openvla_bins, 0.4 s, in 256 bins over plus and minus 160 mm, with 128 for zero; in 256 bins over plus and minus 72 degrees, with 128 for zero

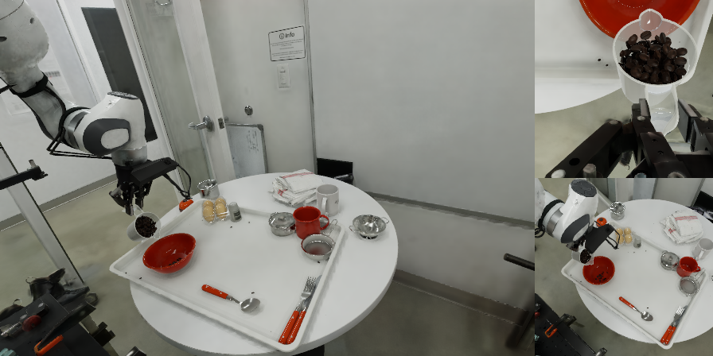R -405 93 802, -16 86 48, -42 38 -82, 26. Camera 578, -14 -89 -43

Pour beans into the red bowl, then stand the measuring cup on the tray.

190 122 126 109 149 107 1
